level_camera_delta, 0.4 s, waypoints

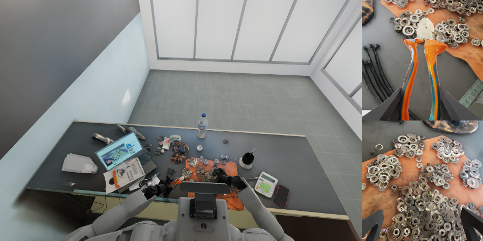R 219 1143 483, -62 65 44, 48 -13 87, 90. L -78 1159 431, 54 71 45, 66 -2 -75, 44. Camera 1247, -1 74 68, 100 1 0

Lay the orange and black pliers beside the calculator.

R470491505489468497500 L562494535501538501456
